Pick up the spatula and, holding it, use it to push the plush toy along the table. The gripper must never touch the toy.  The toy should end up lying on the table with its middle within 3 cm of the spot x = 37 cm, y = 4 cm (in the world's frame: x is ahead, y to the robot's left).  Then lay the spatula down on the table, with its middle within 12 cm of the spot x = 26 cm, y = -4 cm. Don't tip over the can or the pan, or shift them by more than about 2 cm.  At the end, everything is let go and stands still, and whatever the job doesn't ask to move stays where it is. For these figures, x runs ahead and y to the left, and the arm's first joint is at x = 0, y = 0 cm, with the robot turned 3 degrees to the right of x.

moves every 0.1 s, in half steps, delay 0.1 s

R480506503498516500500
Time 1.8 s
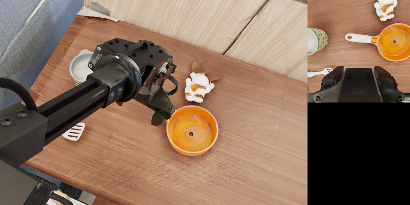C562 R492632318490599513414485549056

R462512501494530500500
R450516503494532500500
R450516501494530500500
R452514503494530500500
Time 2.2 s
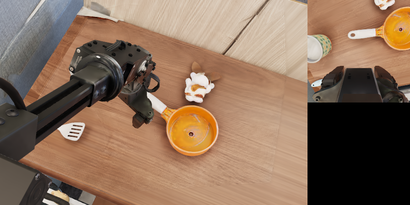C562 R485635319492599512429485569056

R454514503494530498500
R452516503494530498500
R452518501494530500500
R454520501494530500500
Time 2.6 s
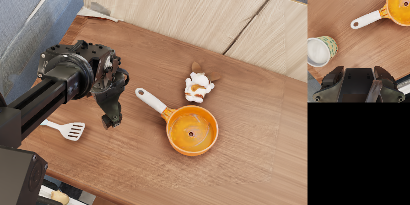C562 R477637320494599512448487585056

R454522501492530497500
R454524499490530499500
R452524501492530499500
R454524503492530497500
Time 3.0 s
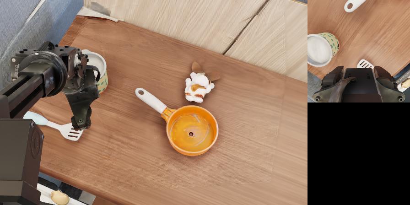C562 R466640321496600509477490597056

R454524503492530497500
R454522505494530500500
R453520509494530500500
R472512504496514498500
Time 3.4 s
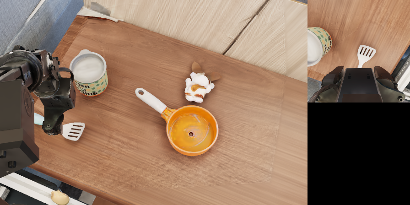C562 R458645321498600505501495600056

R476512504496510498500
R474512506496520498500
R472512504496518498500
R484506503498506498500
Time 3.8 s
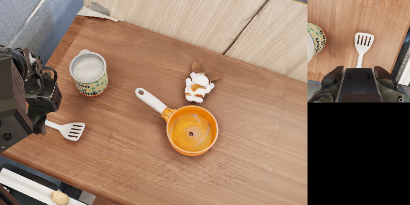C562 R451647322498600502520498598056

R488506503498504498500
R486508505498508498500
R484508505498508498500
R486506503498508498500
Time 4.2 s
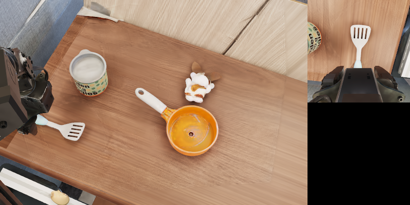C562 R448648322499600501528499596056

R488506503498506498500
R486506503498506498500
R490504503
R496504502
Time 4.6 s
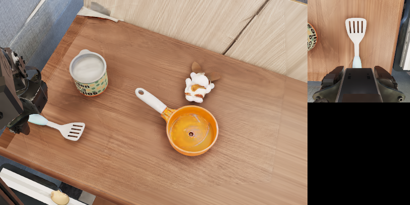C562 R445649323499600501535500594056

R502504502
hold
hold
hold
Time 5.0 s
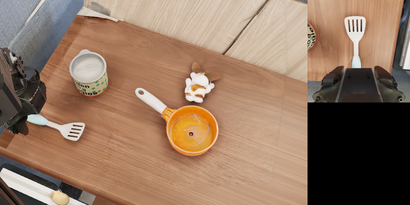C562 R445649323499600500535500594056

hold
hold
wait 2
R500510500498502500500
R500520500
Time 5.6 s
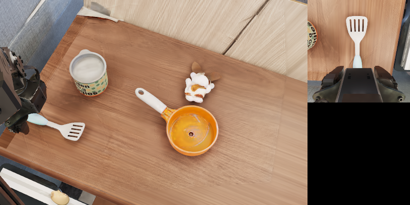C562 R445650323500600500534500594056

R500520498
R500516500
R498516500
R498518498
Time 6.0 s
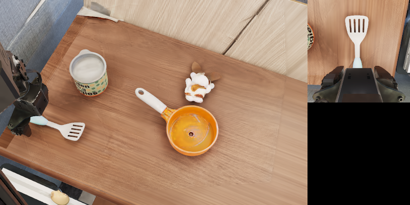C562 R445653323500600500534500594056

R500514496
R500512496
R500512498
R500510498500502502460
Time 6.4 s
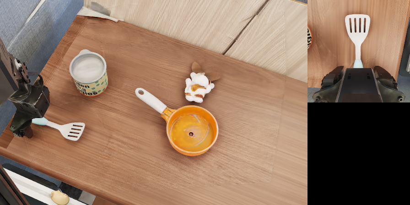C562 R445655324500600500534500594056

R500506498500502502460
R500502498500502500460
R500502496498502500477
R500502498500500502483
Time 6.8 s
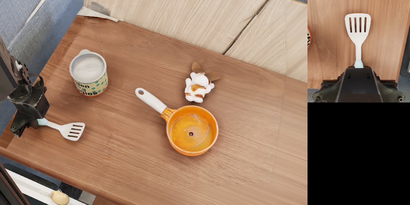C562 R445656324500600500534500594018

R500502496498502500483
R500500498500502500483
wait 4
R506474500500496500490
R510450501500492500490
R522432499500482502490
R534426502502474502490
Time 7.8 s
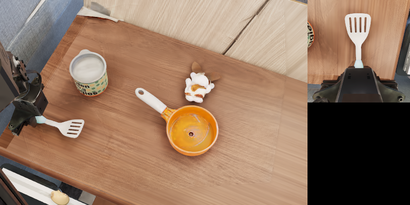C562 R445651323500600499528501596018

R548438505502470500490
R552448503502466500490
R554464500502466500490
R554474500502466500490
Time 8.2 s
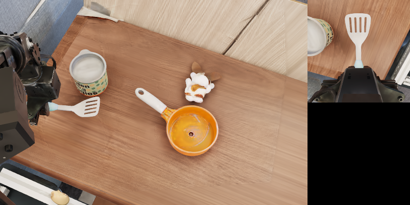C562 R452642323499600499507501600018

R554484500500466500490
R556492496498464500490
R556494496498464498490
R555496494498466498490
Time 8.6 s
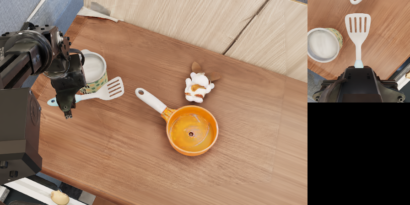C562 R464639325500600501474499597018

R553496493498466500490
R555496494500466500490
R555496494498464502490
R555496494496464504490
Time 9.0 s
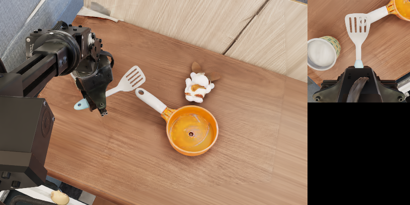C562 R474639324500600501447499585018

R554494496496466504490
R552496499494466506490
R552498499494466506490
R554498498494466506490
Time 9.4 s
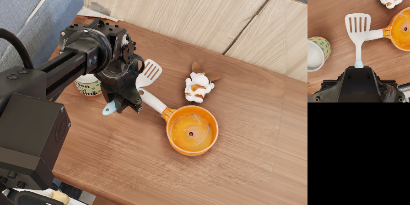C562 R484639323498600498425500566018

R554496496494466506490
R554496498494466504490
R552498497492464501490
R552498497492464501490
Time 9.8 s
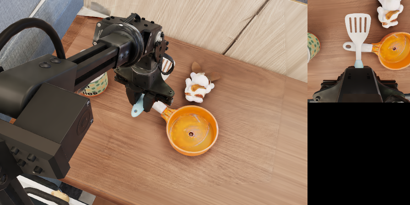C562 R494638323496600494410499543018

R554498496492464501490
R556498496490462501490
R556498496490464501490
R556498496492464499490
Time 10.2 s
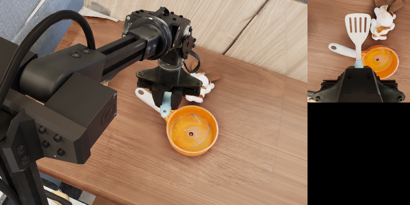C562 R504639323498599488401500515018

R554500496492464499490
R554500496490462499490
R555500494490462499490
R557500494490464497490
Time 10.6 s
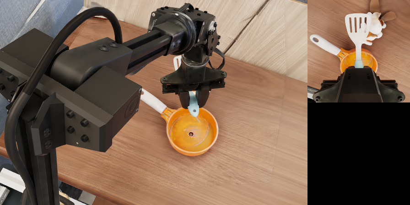C562 R514639323503599483401501486018

R555498494490464497490
R555496494490462497490
R556494496492464497490
R555496494492464495490
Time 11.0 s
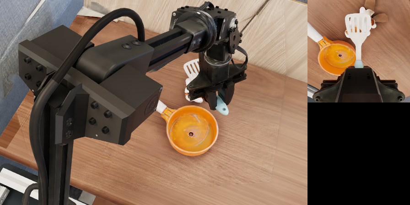C562 R525639323511597480409501458018

R555498492492462495490
R557498494492462495490
R558500498494464494490
R556502498496464494490
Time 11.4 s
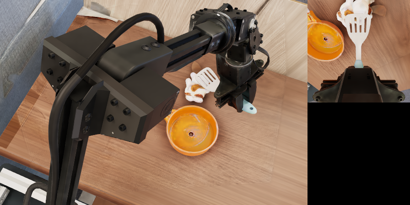C562 R535640322518596479425500434018

R538500497498478494490
R532500496498484494490
R534500498496478496490
R534500496496480496490
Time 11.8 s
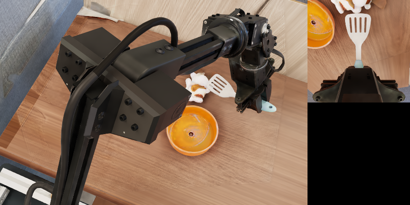C562 R541641323525595481438500421018

R528500496498486496490
R524498498500488496490
R524496498500488496490
R524498496498488496490
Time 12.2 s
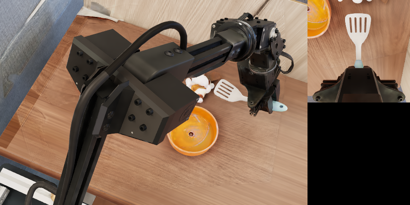C562 R545642323528595483447500415018

R522498497498490496490
R522498497498490496490
R516496497500494496490
R510494497
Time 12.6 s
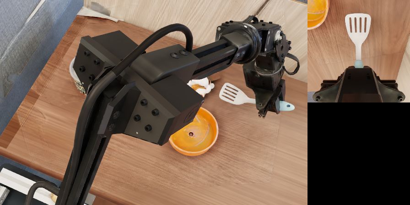C562 R548642323530594485454500411018

R508496499
R506496496
R506496496
R506496496
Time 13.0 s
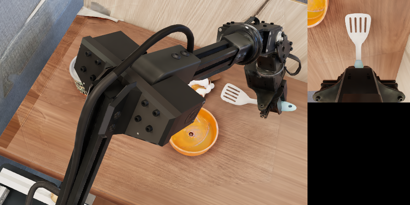C562 R549642323531594485454501411018

R504498498
R504496500
hold
hold
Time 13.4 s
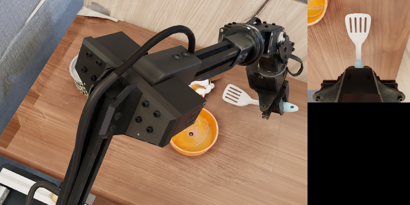C562 R549642322531594485454501411018

hold
R498520506
R495544508
R475544512
R457534519
R450518525
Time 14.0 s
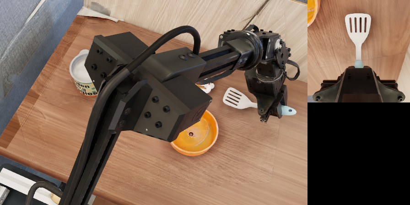C562 R549647323533593485453503412018

R450512523
R461506515
R473502508
R477500509
